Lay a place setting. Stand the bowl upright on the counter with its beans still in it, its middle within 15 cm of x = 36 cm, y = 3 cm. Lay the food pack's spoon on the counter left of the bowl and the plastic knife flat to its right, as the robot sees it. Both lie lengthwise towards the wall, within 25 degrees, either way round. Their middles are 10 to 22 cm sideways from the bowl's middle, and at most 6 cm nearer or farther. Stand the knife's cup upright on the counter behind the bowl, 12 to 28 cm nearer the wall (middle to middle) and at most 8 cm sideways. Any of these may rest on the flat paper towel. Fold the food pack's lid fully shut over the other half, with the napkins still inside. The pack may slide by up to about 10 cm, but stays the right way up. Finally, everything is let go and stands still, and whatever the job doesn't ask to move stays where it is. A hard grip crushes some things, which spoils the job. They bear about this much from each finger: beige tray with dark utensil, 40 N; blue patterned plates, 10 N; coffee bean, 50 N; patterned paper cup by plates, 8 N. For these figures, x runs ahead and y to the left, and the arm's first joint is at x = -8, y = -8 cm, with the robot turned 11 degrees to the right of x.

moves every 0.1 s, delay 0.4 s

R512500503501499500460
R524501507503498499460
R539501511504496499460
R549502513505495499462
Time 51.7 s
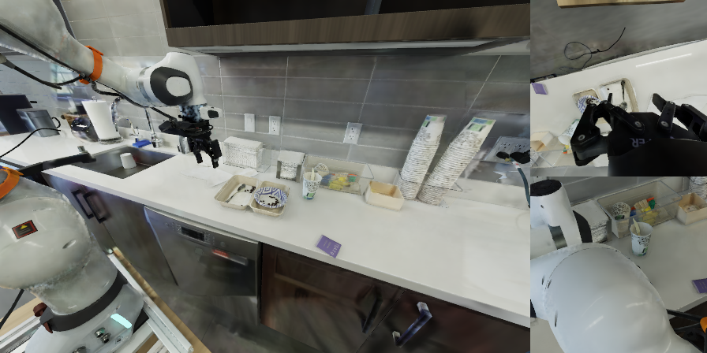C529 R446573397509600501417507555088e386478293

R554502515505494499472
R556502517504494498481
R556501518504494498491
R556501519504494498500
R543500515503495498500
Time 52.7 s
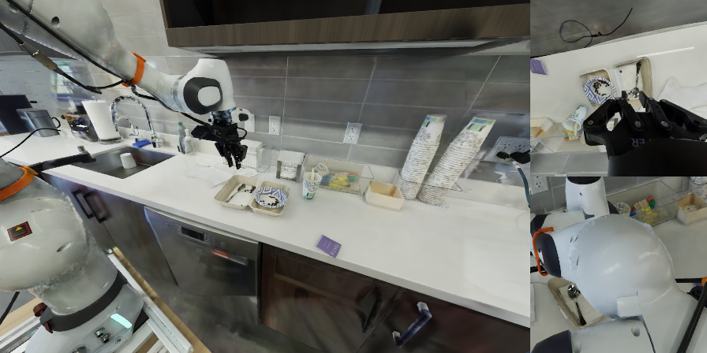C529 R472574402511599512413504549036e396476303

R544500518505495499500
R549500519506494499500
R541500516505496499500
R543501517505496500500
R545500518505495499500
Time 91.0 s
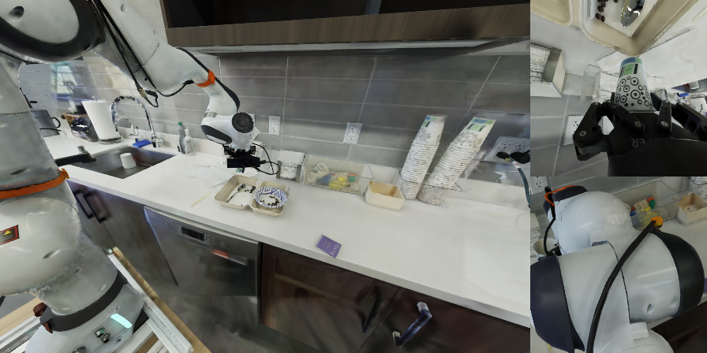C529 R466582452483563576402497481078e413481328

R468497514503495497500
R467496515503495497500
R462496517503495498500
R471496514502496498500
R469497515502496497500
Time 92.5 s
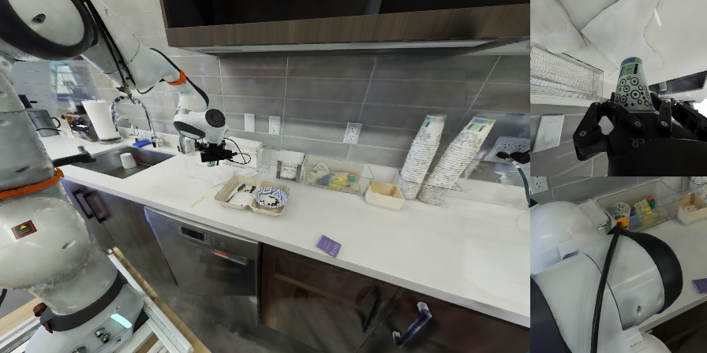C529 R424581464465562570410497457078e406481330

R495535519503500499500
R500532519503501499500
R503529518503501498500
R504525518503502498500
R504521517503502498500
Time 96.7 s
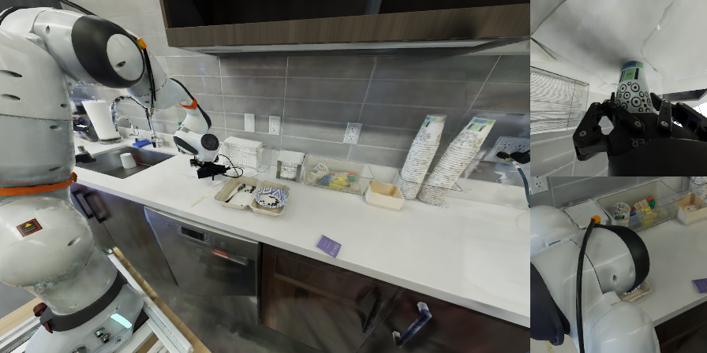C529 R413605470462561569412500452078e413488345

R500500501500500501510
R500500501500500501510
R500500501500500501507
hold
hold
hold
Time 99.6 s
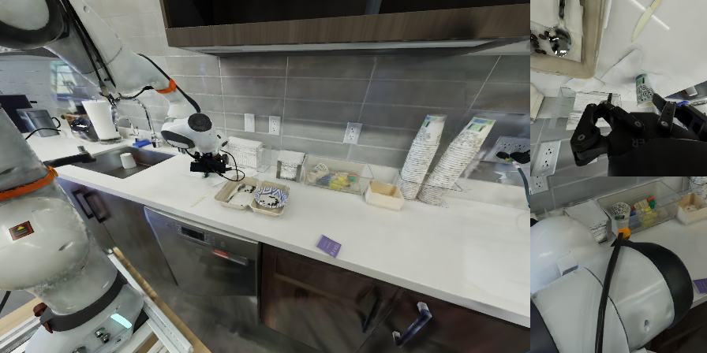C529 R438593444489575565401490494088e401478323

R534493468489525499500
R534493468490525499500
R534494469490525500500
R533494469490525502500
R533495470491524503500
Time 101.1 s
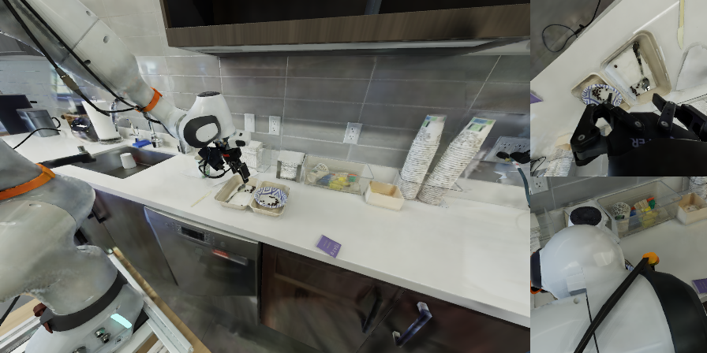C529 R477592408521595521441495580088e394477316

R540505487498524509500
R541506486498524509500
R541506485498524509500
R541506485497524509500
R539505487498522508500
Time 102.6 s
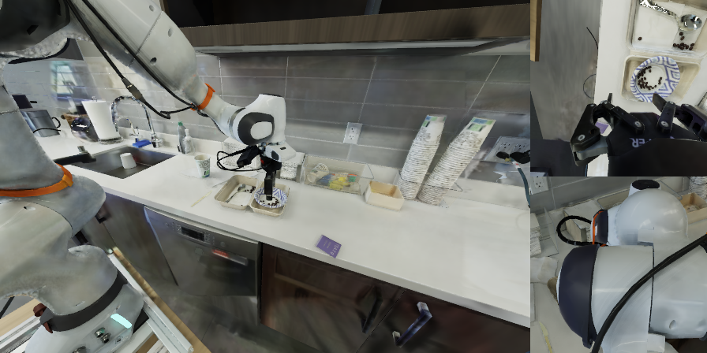C529 R507596385503600502516498599088e418480318

R514502501499503501500
R511502502
R509501503
R507500504
R507500504
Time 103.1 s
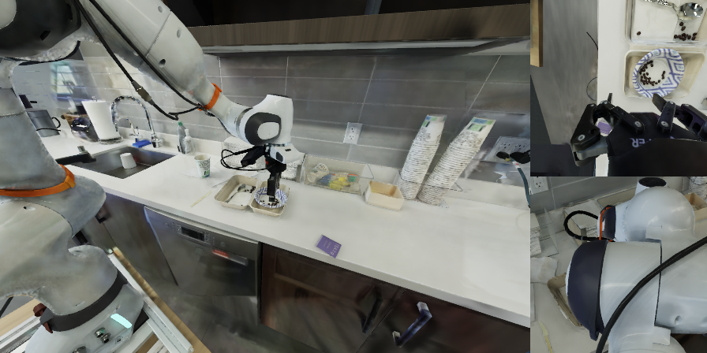C529 R510596384501600501524499597088e421481318

R507500504
R506500504
R504501503
R502501503
hold
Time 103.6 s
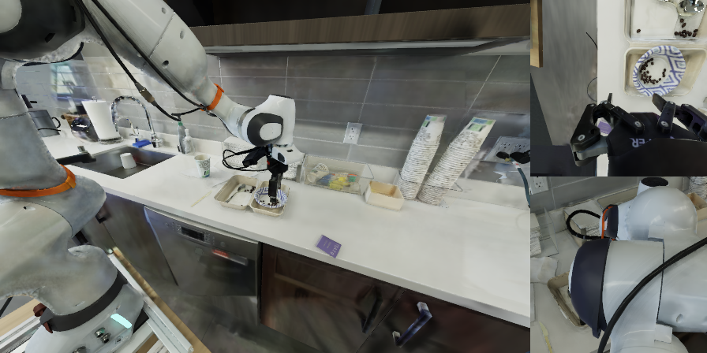C529 R511596383500600501525499597088e422481318

hold
hold
hold
hold
hold
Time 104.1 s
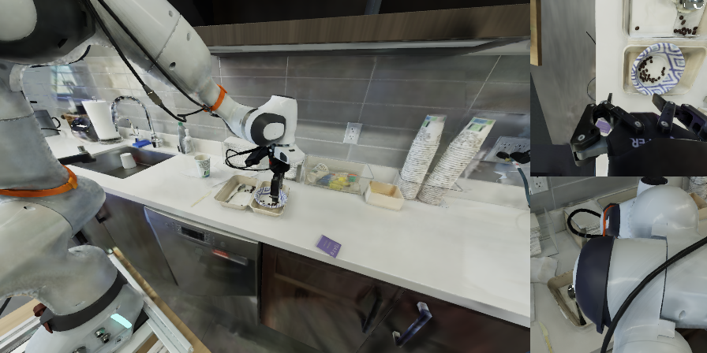C529 R513597384500600500524500597088e424482319

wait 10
R499504499500500500460
R499510498500500500460
R498515498500500500460
R499519498500500500460
R500522500500500500460
R502524502501500500460
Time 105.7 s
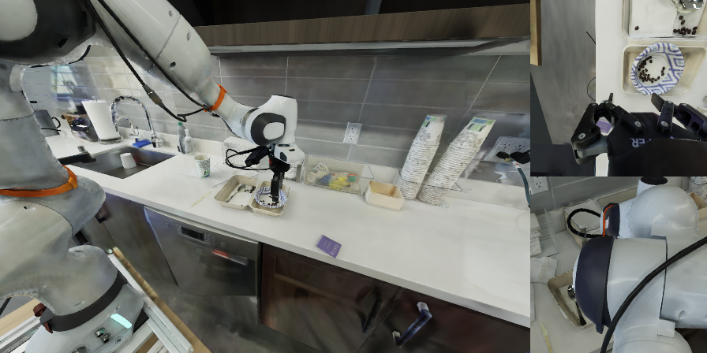C529 R513596384500600500524500597079e424482319

R503525504501500499460
R504525505502500499464
R504525505502500499474
R504524505502500499484
R504524505502500499493
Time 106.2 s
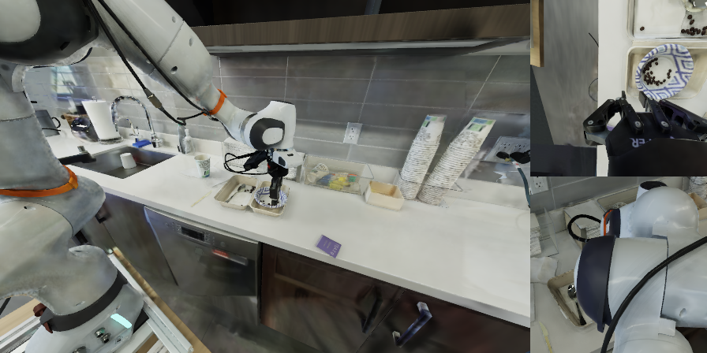C529 R511601383499600498524502597031e425482319

R504524505
R504519505
R504518505
R504517505
R504517505
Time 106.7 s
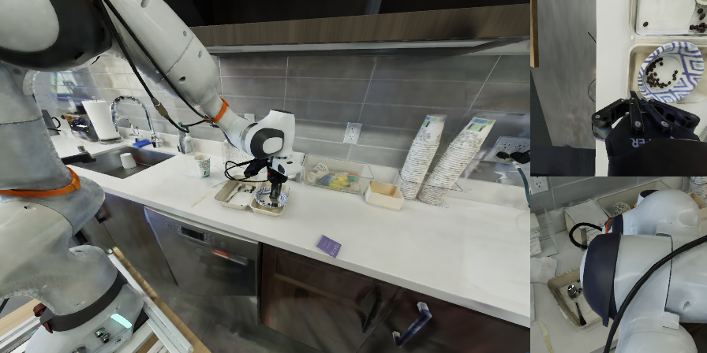C529 R511607382499600498524502597000e428484320

R504518505
R504518505
R504518505
R504515505
R503512505
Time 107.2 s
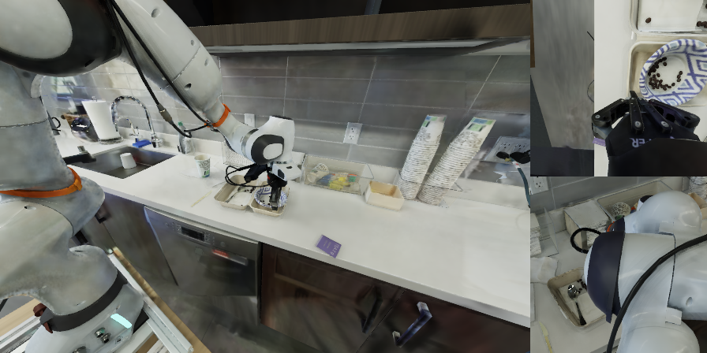C529 R511611382499600499524502597000e430485320

R503509505
R503508505
R503507505
R503507505
R503507504
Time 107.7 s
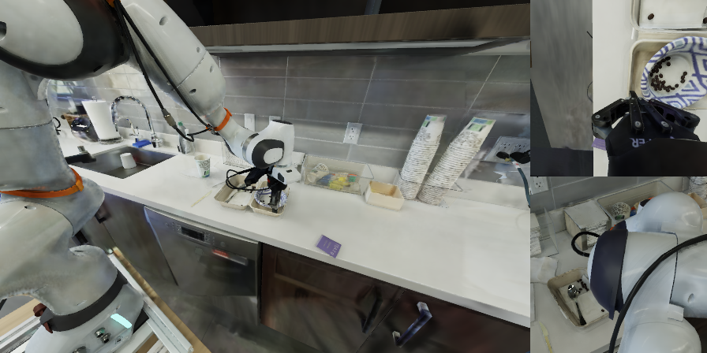C529 R511614382499600499524502597000e432486321

R502506503
R501503502
hold
hold
hold
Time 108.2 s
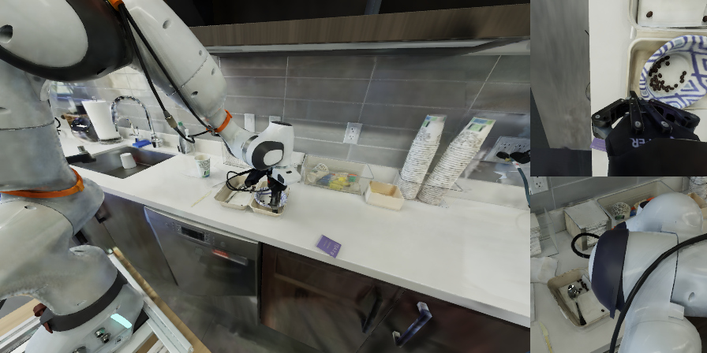C529 R512615384500600500524500597000e433486321

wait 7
R501500499499500500540
R501502499500500500540
R500502500500500500540
R499503499500500501540
R498504499499500501532
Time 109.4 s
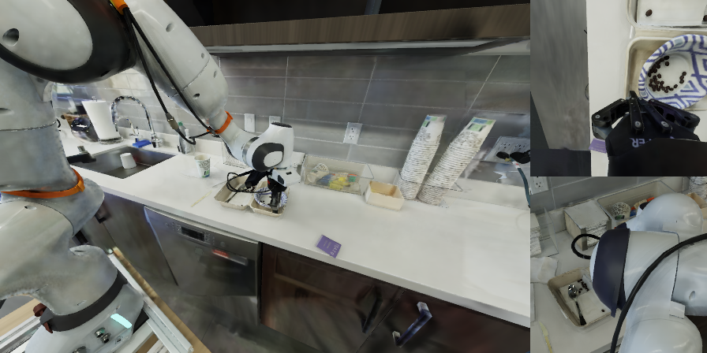C529 R512616384500600500524500597002e433486321

R497504498499500501523
R497505498499500501514
R497505498499500501505
R497492498
R497480499
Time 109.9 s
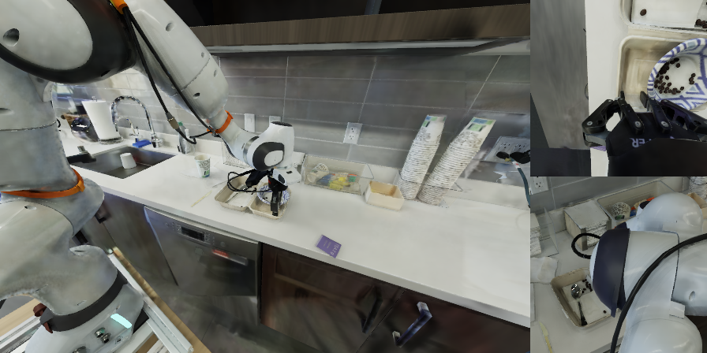C529 R513615384501600500524499597045e433486321

R498473502504497502500
R499467506509493501500
R500469509514489501500
R500474510517486501500
R500480511518484501500
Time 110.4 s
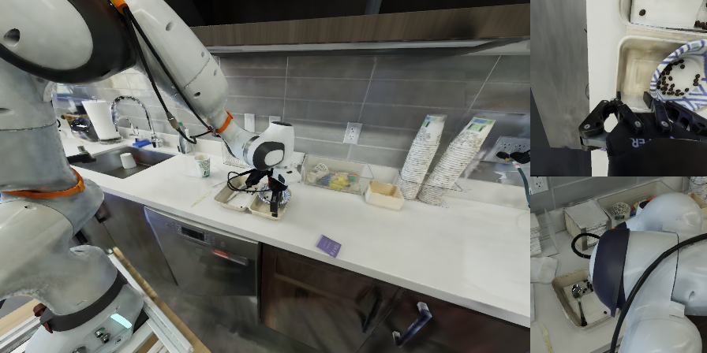C529 R513615384500600500524500597054e433486321

R500485511518484500500
R500488509514488499500
R500488509514489499500
R500488511515489499500
R500489511514490498500
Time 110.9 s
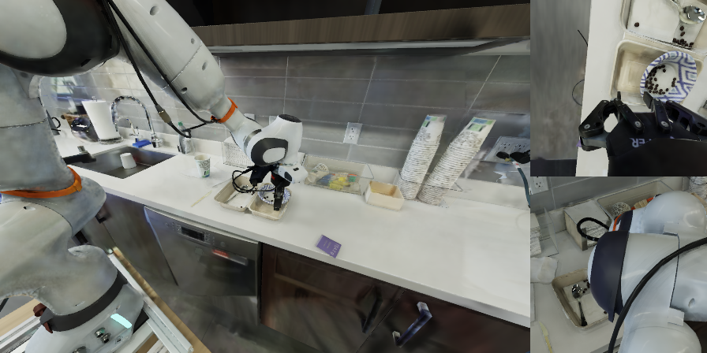C529 R514608387496599515512486598054e431485319

R501490510513491498500
R501491509512491498500
R501492508509494498500
R501493507506496499500
R500494506504498499500
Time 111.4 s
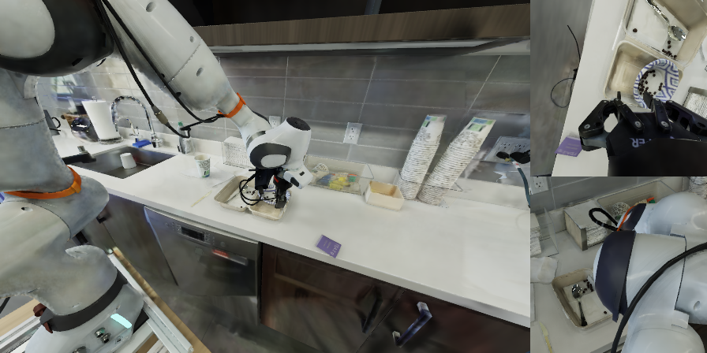C529 R514606389491595529499471596054e431485317

R500494506504498499500
R500494506504499499500
R501494505504499499500
R501494504503499499500
R502496502
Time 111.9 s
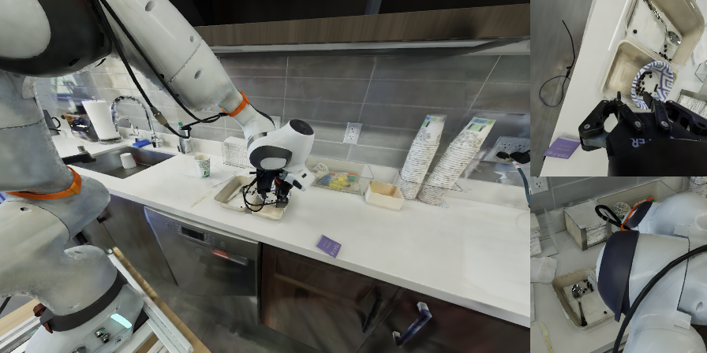C529 R514606390490594533494466594054e432485316

R501497501
R501497501
R501498501
R501498500
hold
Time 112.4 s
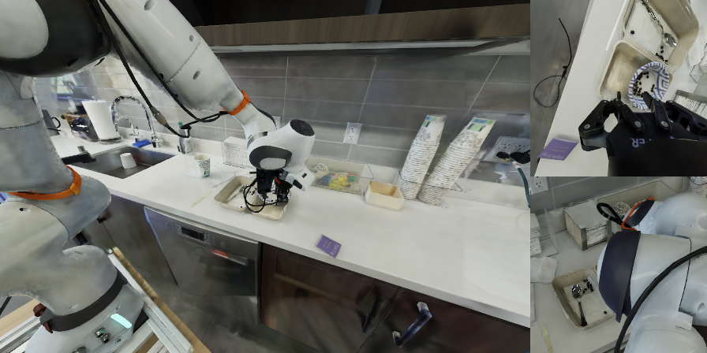C529 R514605391490593536493463593054e432485316

hold
hold
hold
hold
hold
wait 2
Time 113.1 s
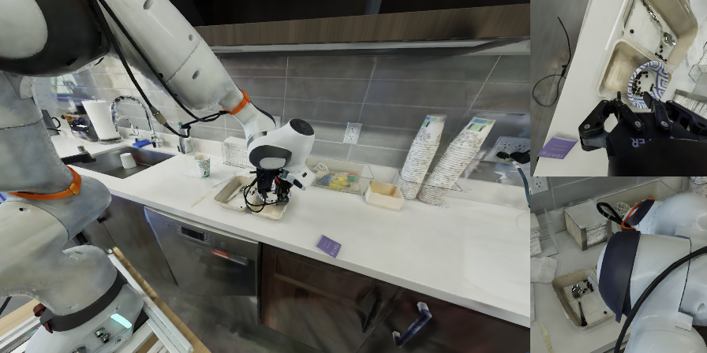C529 R514604392490593537492463592054e431484316

R500507501500499500480
R500513502500498500480
R500519505500498499483
R500524507500498499494
R499528510
R499529511
R499528511
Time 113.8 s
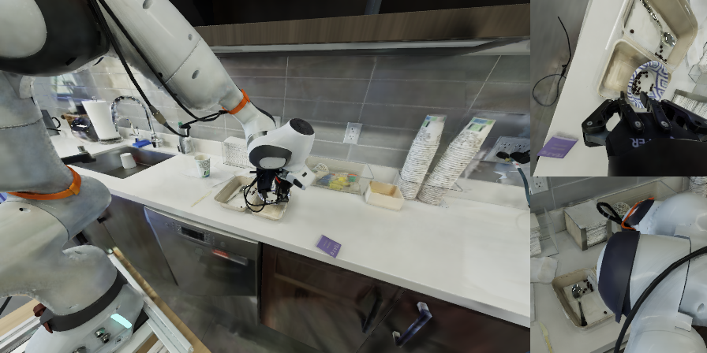C529 R514604392490593537492463592037e432485316

R500526510
R500521511500498500500
R501517512501498500500
R502513511505499501500
R503510510509499501500
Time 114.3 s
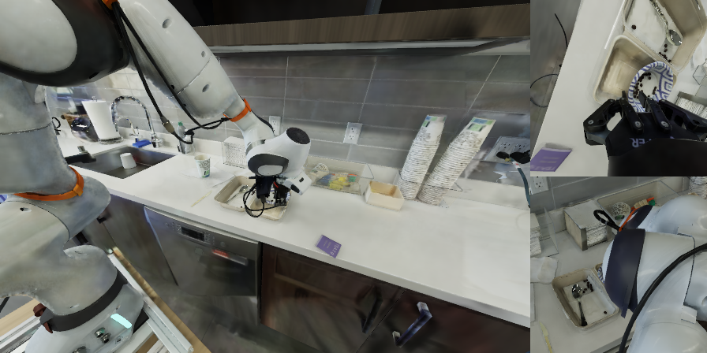C529 R513611395491592537492462592034e435487317

R503508510513499501500
R503506507515500502500
R502506506515500502500
R501505506515500502500
R501505509515500502500
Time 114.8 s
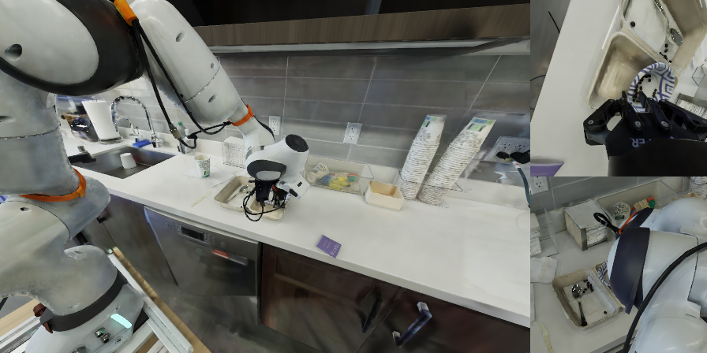C529 R512614398490590542491457590034e438488317

R501505511515500502500
R501506515513500502500
R501507517510499501500
R501507518508499501500
R503506517506499501500
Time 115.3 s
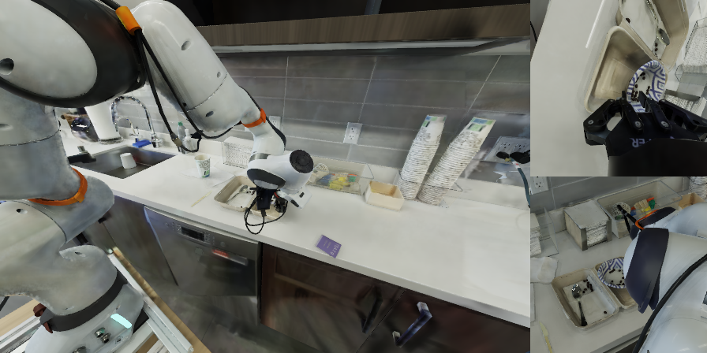C529 R513614399489581558494441581034e442490313

R504506516505500500500
R505507515505500500500
R504508515504500500500
R504508514504500500500
R505507512503500500500
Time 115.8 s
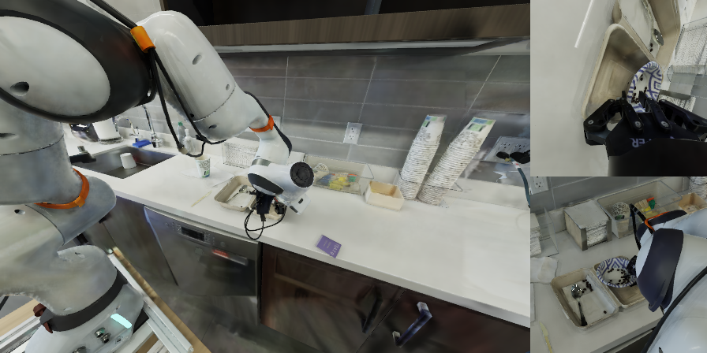C529 R513615403487575565494434575034e446492311

R505505510
R505504508
R504504507
R504504507
R504504507
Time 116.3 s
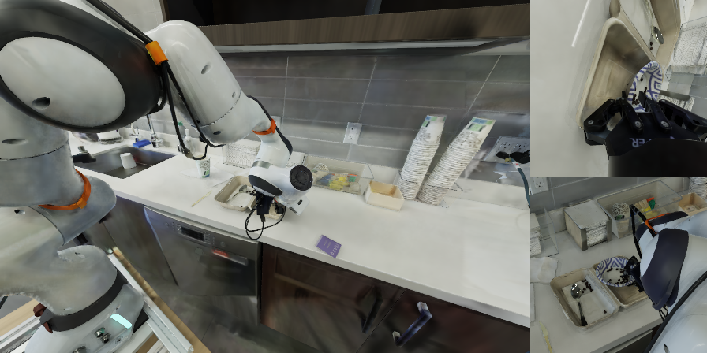C529 R513617405487573567494432573034e448494310

R503504506
R502504504
R501504502
R500504500
R499504499
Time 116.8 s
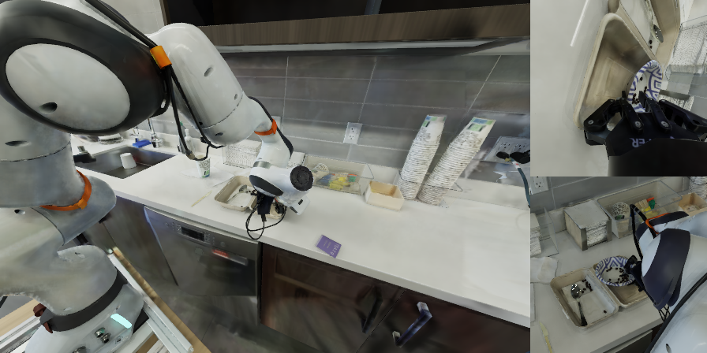C529 R513617406487573567494432573034e449494310

R499504498
R499504498
R499506498500500500479
R499508498500500500479
R498509498500500501482
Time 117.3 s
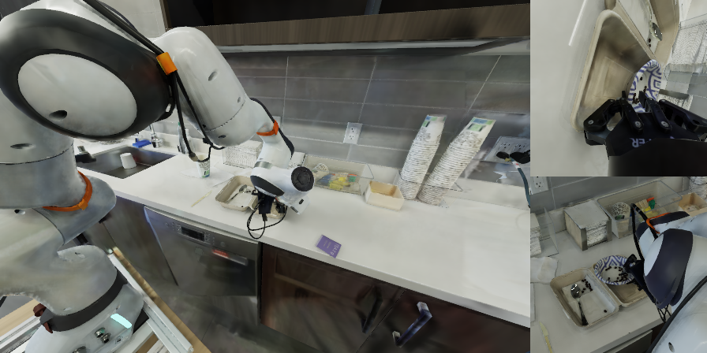C529 R514617407487572568494431572034e450495310

R498507499500500501492
R497506499
R497505499
R497505499
R497505499
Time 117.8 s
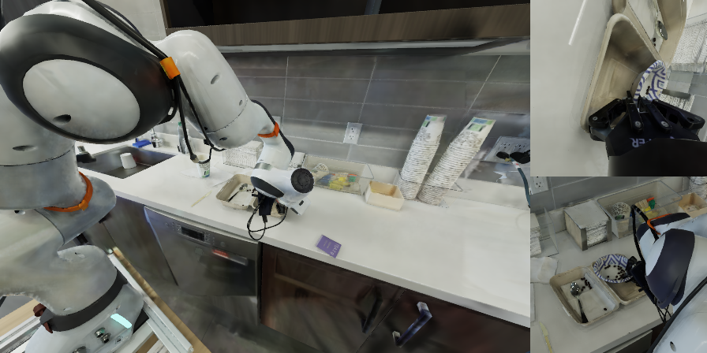C529 R515618407488572568494431572013e451496310

R496503500501500501500
R496502501502500501500
R496500501504500502500
R496498502505499502500
R495495502506499502500
R494492503507499502500
R494480503506499503500
R493469502505498503500
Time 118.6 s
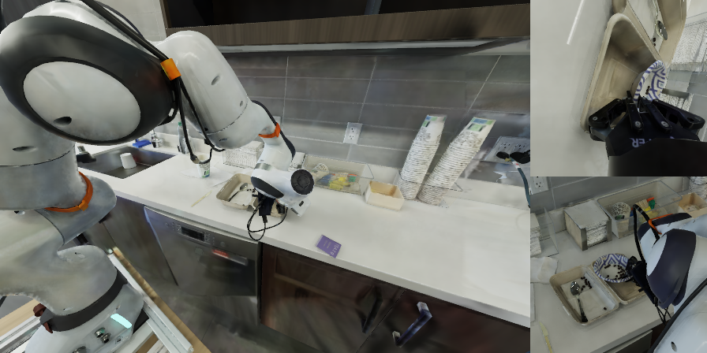C529 R515618407488571570494430571013e451496309

R494455499502498502500
R495443495499499501500
R495439492496499501500
R492441491494500501500
R490457490494500501500
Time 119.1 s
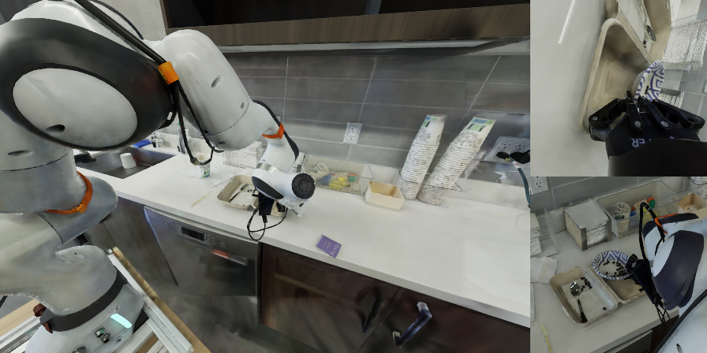C529 R515614409488566574495425566013e451496308

R488473490494499501500
R487486489495499502500
R486494489495499503500
R487497489496499503500
R488496489496499502500
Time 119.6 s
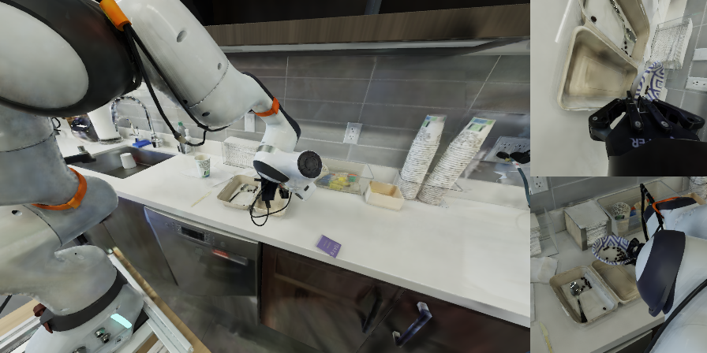C529 R517598410488565575494424565013e442490309

R491495490496499501500
R494494492496500500500
R496495495
R498497497
hold
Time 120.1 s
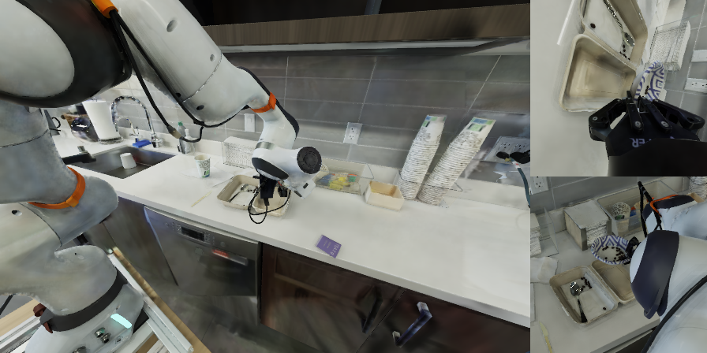C529 R515597409487566574495425566013e440488309

R501502500
R502503502
R502502503
R502502504
R502501504
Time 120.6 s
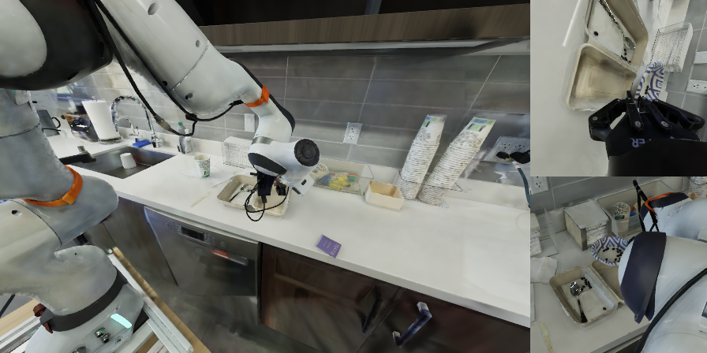C529 R513595407487569571495428569013e435486310

R502501504
R503501503
R503501503
R504500502
R504500502
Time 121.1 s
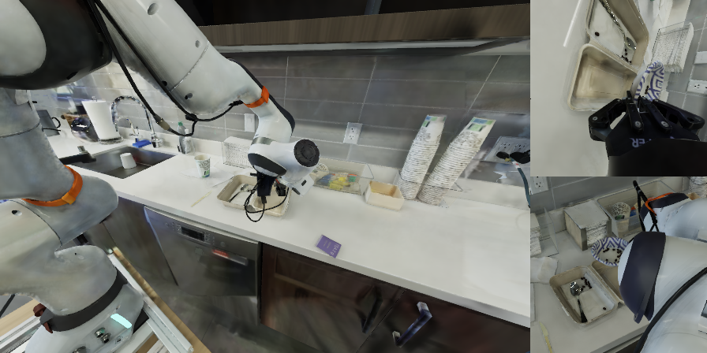C529 R513595406487569571495428569013e435486310

R503499502
R502499501
hold
hold
hold
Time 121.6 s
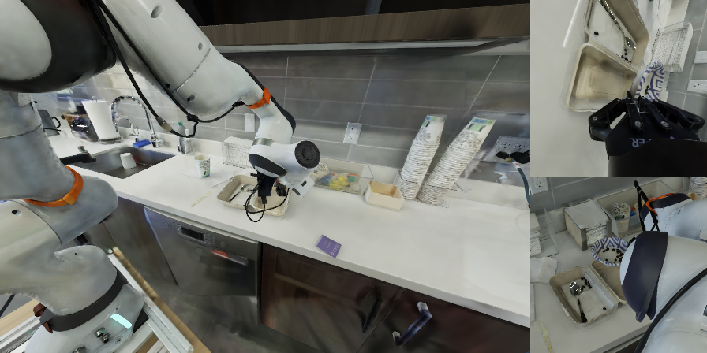C529 R513595407487569571496428569013e436486310

hold
R487501499500498500500
R474501499500495500500
R460501499500493499500
R449500498499492499500
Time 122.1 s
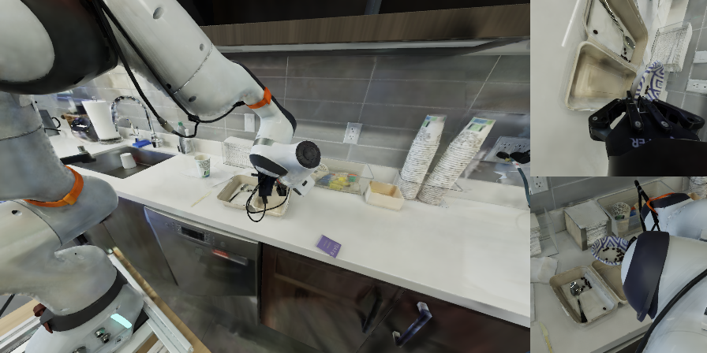C529 R514595407487568572495427568013e437486310

R443498496499492499500
R440496493498492498500
R440496491498493498500
R440496490497493498500
R454497489497495498500
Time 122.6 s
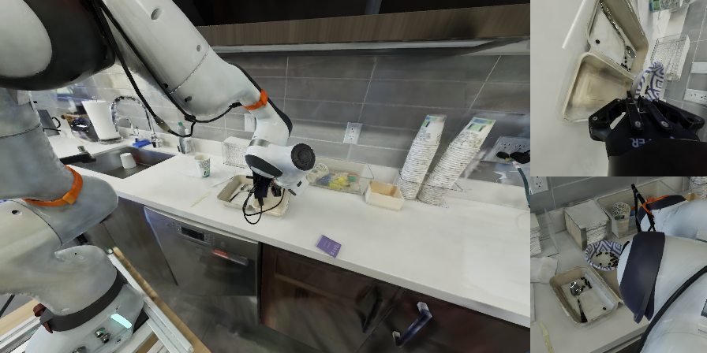C529 R506597409482567571489426567013e434485311

R454498490497495498500
R452499490498494498500
R447500491498493498500
R457501491498496498500
R456501492498496498500
